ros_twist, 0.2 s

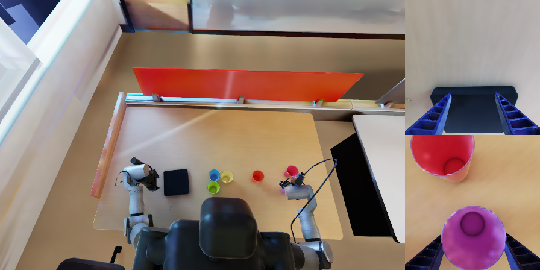R 329 -494 65, 33 -24 -91, -59 -80 0, 75. L 337 341 55, 2 -17 -98, 99 15 0, 64. Camera 48 41 1337, 45 2 -89, 4 -100 0

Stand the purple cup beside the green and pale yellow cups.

right_twist: {linear: {x: 0.001, y: 0.000, z: 0.002}, angular: {x: 0.00, y: 0.00, z: 0.02}}
right_gripper: {position: 0.035}
left_twist: {linear: {x: 0.000, y: 0.000, z: 0.000}, angular: {x: 0.00, y: 0.00, z: 0.00}}
left_gripper: {position: 0.064}
